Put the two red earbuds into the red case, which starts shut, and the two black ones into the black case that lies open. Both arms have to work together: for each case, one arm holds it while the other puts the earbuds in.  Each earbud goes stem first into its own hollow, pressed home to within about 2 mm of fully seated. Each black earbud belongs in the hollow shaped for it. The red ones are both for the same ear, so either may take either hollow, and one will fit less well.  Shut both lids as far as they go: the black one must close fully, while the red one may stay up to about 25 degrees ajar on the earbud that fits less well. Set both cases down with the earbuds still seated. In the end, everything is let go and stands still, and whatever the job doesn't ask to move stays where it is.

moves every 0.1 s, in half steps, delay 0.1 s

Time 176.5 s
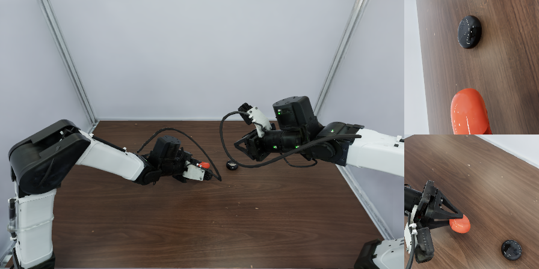C539 R529603370440551562571498570037 L494649387565552555478582447020

R498486496 L484574497499500522490
R498488498 L490558494497500514490
R498490498 L494546494498500510490
R498496502 L496540492498502508490
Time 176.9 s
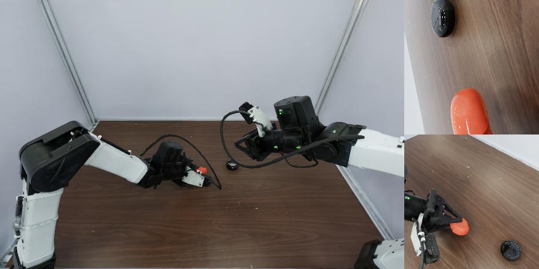C539 R529602369440550563572498570037 L492655387560556557472581449020

L496538492496502508490
L496538490496502508490
R498498502 L494538490496502508490
R498496502 L494538490496502508490
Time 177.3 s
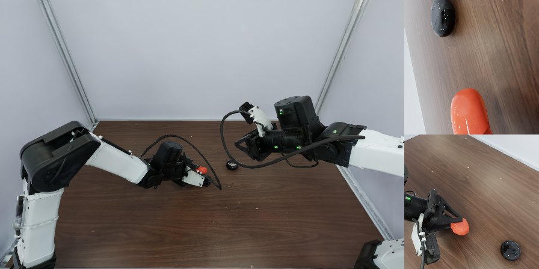C539 R529602369440550563572498570037 L492655388560556557471582450020

L494536490496502508490
L496526492496500506490
L496514494
L496506496
